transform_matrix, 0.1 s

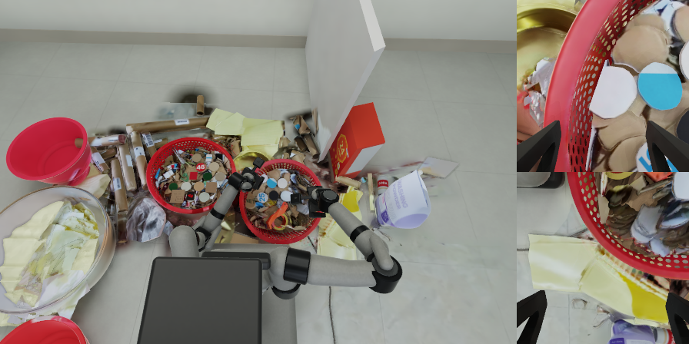R 295 -303 408, 1 0 -100, 100 1 1, 89. L 497 -58 293, 49 -34 -80, -57 -82 0, 62. Camera -131 -49 1504, 48 -1 -88, 0 -100 2
right matrix: -0.006 1.000 0.009 0.295 1.000 0.006 0.003 -0.303 0.003 0.009 -1.000 0.408; gripper: 0.089
left matrix: 0.658 -0.569 0.493 0.497 -0.454 -0.822 -0.343 -0.058 0.601 0.001 -0.799 0.293; gripper: 0.062

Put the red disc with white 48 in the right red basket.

right matrix: -0.006 1.000 0.009 0.295 1.000 0.006 0.002 -0.304 0.002 0.009 -1.000 0.408
left matrix: 0.684 -0.511 0.520 0.498 -0.412 -0.859 -0.302 -0.020 0.601 -0.007 -0.799 0.294
